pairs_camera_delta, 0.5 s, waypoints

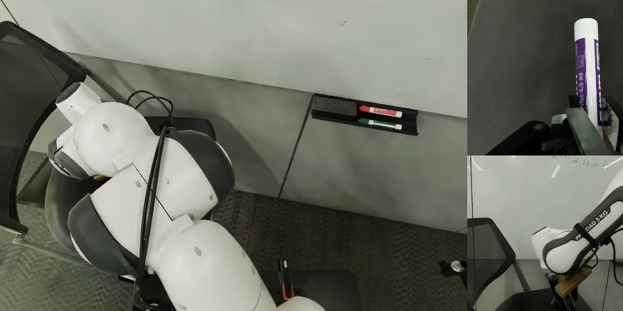R -243 58 1042, 37 58 73, -92 36 18, 17. Camera 992, 1 -46 -89

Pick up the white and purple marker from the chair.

position x=+8 y=-7 z=-27 rotation rx=+23.0 ry=+9.9 rz=+7.6 grip=-17
